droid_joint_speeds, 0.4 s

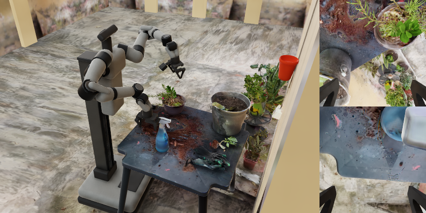R joints -53 73 -74 -142 -6 59 -57, 301 -186 209, 0 1 -100, 100 -4 0, 89. L joints 16 101 61 -148 20 0 -95, 358 209 368, 11 12 -99, -70 72 1, 89. Camera 807 -1468 1299, -26 78 -56, 95 32 0

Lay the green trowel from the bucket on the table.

[0.00, 0.00, 0.00, 0.00, 0.00, 0.00, 0.00, 0.01, -0.22, -0.26, -0.31, 0.40, -0.09, -0.01, 0.15, 0.00]
